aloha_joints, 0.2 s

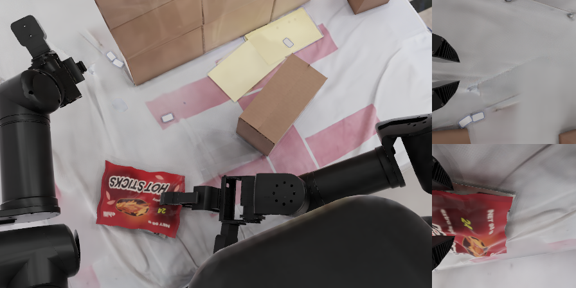R joints -26 -31 92 -95 58 19 11, 275 91 46, 39 70 -60, 30 52 80, 57. L joints -50 11 -31 -49 56 54 33, 650 185 128, 50 4 -86, 7 -100 0, 24. Camera 152 29 976, 21 -10 -97, -44 -90 0
[-0.881, 0.193, -0.540, -0.859, 0.969, 0.934, 0.569, 0.26, -0.458, -0.542, 1.601, -1.651, 1.012, 0.338, 0.188, 0.61]

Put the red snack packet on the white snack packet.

[-0.881, 0.193, -0.540, -0.859, 0.969, 0.934, 0.569, 0.25, -0.453, -0.625, 1.606, -1.750, 1.027, 0.357, 0.215, 0.61]
